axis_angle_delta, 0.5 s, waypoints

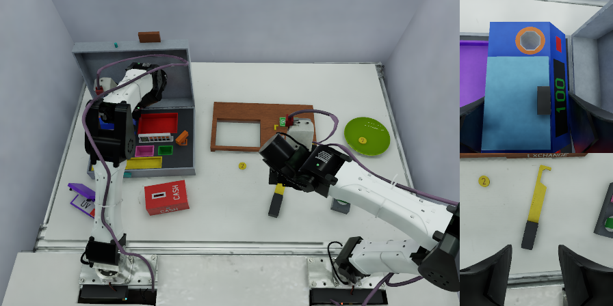R 214 -143 195, 62 -5 -78, -7 -100 1, 54. L 458 368 87, 0 83 -55, 99 5 9, 76. Camera -166 6 976, 49 0 -87, 1 -100 0

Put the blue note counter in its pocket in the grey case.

right position: 0.0 0.0 0.0; gripper: 5.5
left position: -0.5 0.7 -0.2; rotation: 0.05 1.00 -0.05 0.3; gripper: 6.3
